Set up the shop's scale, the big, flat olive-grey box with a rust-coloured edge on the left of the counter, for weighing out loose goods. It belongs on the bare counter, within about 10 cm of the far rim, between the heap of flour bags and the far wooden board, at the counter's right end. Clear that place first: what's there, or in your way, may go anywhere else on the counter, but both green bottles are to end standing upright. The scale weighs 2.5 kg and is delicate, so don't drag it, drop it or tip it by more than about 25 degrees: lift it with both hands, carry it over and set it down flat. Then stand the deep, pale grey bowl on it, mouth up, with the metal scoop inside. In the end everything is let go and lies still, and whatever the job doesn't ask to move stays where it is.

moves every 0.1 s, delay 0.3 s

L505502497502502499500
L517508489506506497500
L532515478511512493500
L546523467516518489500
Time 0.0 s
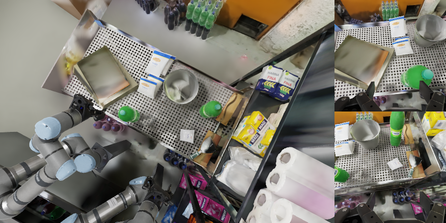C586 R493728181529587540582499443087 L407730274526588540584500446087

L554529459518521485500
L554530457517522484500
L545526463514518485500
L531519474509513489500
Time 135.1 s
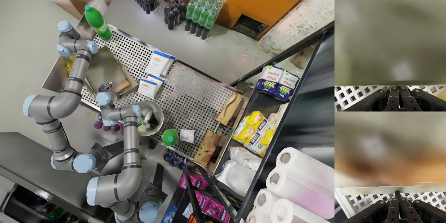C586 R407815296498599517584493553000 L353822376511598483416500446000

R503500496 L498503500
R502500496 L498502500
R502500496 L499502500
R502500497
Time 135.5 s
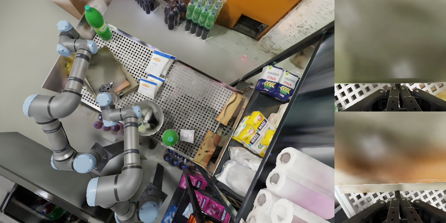C586 R408816296498599517584493553000 L353821377511598484416500446000

R502500498
hold
hold
hold
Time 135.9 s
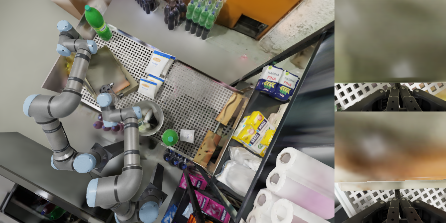C586 R408816295498599517584493553000 L353822377511598484416500446000

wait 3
R500510500501500501500
R500533499504500503500
R502553495507500505500
R502559493508500505500
R502548493506500504500
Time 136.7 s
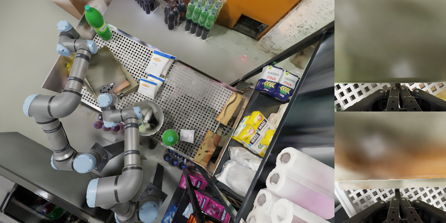C586 R409816294497598517584493553000 L353822377511598483416500446000

R501532494504500502500
R501519496
R500511498
R500507499
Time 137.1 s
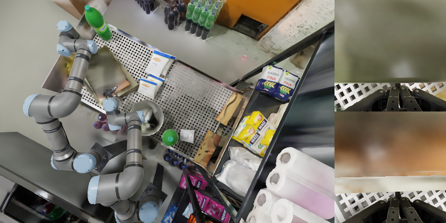C586 R409826294494597522585493553000 L353822377511598483416500446000

R500505499
R500503499
hold
hold
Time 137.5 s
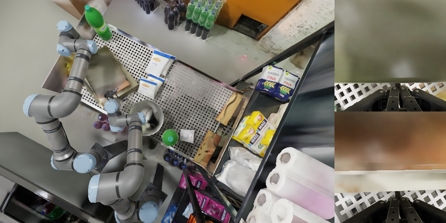C586 R409830293493597524585493553000 L353822377511598483416500446000

hold
hold
hold
L500502500
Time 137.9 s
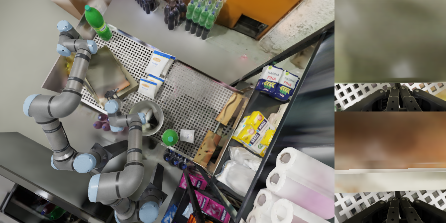C586 R409831293493597524585493553000 L353822377511598483416500446000

L500507499499501500500
L500510499
L500509499
L500509499
L500506499
L500504499
L500503500
L500503500
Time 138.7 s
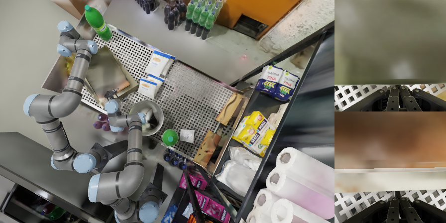C586 R409831292493597524585493553000 L353824376511598483415500447000

L500502500
hold
hold
hold
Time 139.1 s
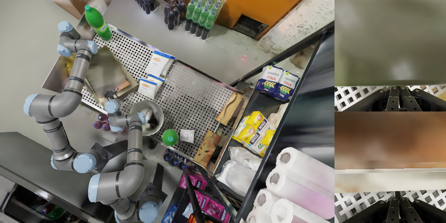C586 R409831293493597524585493553000 L353824376511598483415500447000

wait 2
R500500501 L500500499
R499500502 L501500499
R499501503
R498501503
R498502502
R498503502 L501499499
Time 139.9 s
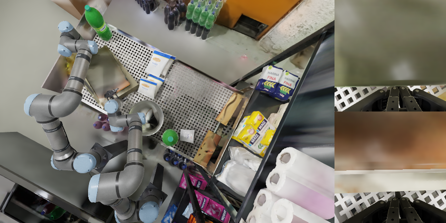C586 R409831293493597524585493553000 L353825376511598482415500447000

R498503502
R498503502
R498503501
R499504500
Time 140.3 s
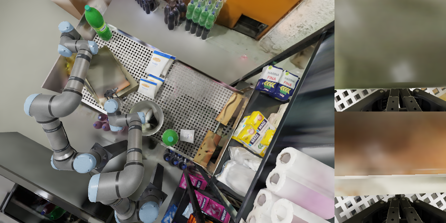C586 R409830294493597525585493553000 L353825376511598482415500447000

R499504500
R500504499
R500503499
R500502499
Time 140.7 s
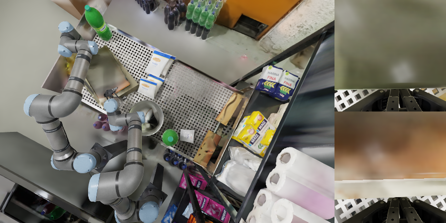C586 R408830294493597525585493553000 L353825376511598483415500447000

hold
hold
hold
hold
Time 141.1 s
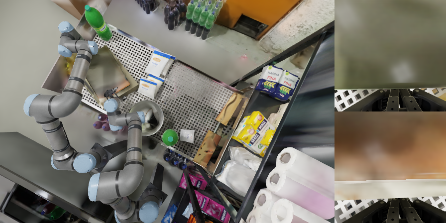C586 R408831294493597524585493553000 L353825376511598483415500447000

R500499501
R500499502 L501500499
R499499503
R499499503 L502500499
R499499502 L502500499
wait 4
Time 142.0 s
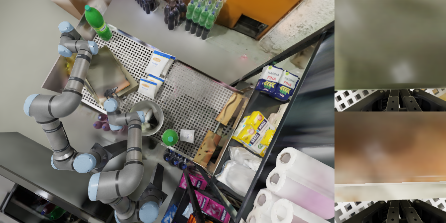C586 R408831295493597524585493553000 L353825376511598483415500447000

R500500501
R499500502
R498500503
R498500502
R498500502
R500500500
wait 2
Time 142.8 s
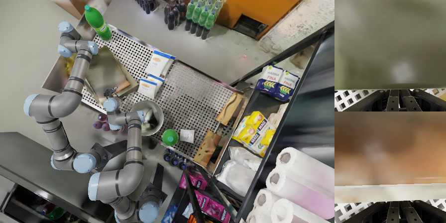C586 R408831295494597524585493553000 L353825376511598483415500447000

R500500499
R501499498
R501498498
R501498498
R501498498
R501497499
R501498499
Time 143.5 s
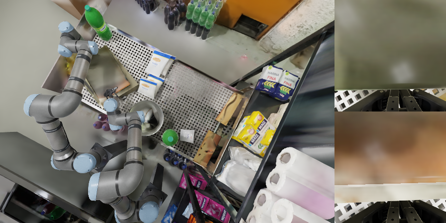C586 R408831295493597524585493553000 L353825376511598483415500447000

R501498500
hold
hold
hold
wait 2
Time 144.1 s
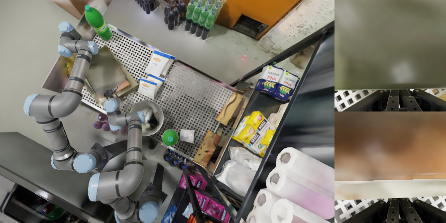C586 R408831294493597524585493553000 L353825376511598483415500447000

R500499499 L501500499
hold
R500498499 L501500500
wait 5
R500500500498500499500
R500499501496500498500
R499498501495500497500
R499499501496500498500
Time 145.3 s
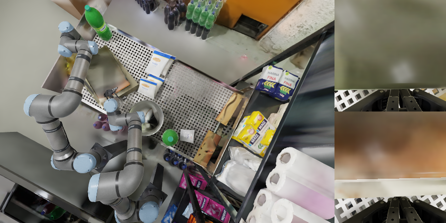C586 R408830294493597524585493553000 L353824376511598483415500447000

R499501501497500498500
hold
R500502501
R500502500
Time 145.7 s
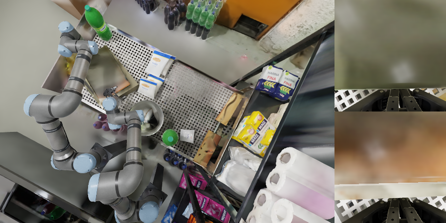C586 R408829294495598521585493553000 L353824376511598483415500447000

R500502500
hold
hold
hold
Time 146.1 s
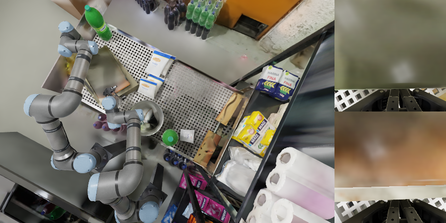C586 R408829294496598520585493553000 L353824376511598483415500447000

L500501500
L499502500
L498502501
L498502500
L498502500
L498501500
L498501500
L498501500
L498501500
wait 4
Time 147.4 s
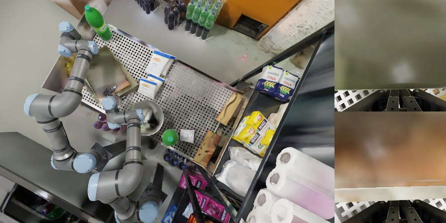C586 R408830294496598520585493553000 L353825376511598482415500447000

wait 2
R500500501
R499500502 L501500499
R499500502
R498500502 L502500499
R498500501 L503499499
R498500502 L503499499
R499500502 L503499499
R499500502 L503499499
R499500502 L503499499
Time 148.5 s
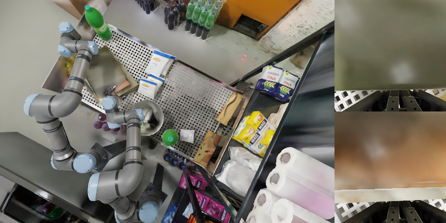C586 R408829295496598520585493553000 L353825376511598482415500447000

R499500502 L503499499
R499500502 L503499499
R499500502 L503499499
R499500502 L503499499
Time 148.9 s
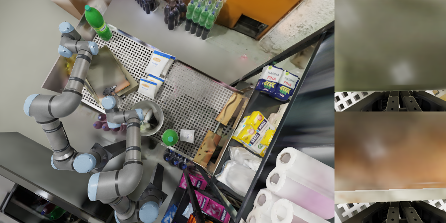C586 R408829295496598519585493553000 L353825376510598483415500447000

R499500502 L503499499
R499500502 L503499499
R499500502 L503499499
R499500502 L503499499
R499500502 L503499499
R499500502 L503499499
R499500502 L503499499
R499500502 L503499499
R499498503 L503498499
R498496503 L504498499
R498495504 L504497499
R497493505 L504497499
R497493505 L504497499
R496492505 L504496499
R496492506 L504496499
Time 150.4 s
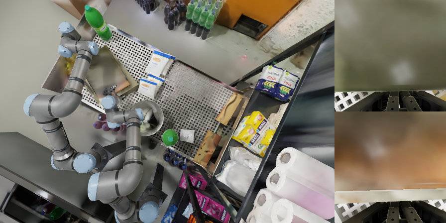C586 R408829295496598519585493553000 L353825376510598483415500447000

R496492506 L504496499
R496491506 L504495499
R496490507 L505494499
R496489507 L505493498
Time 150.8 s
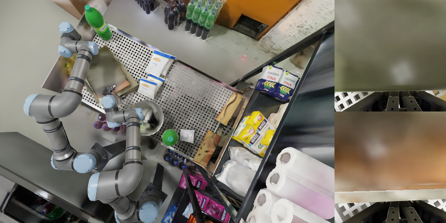C586 R408828295496598518585493553000 L353825376510598483415499447000

R496488507 L505493497
R496487507 L505493497
R496487507 L504493497
R496487507 L505493497
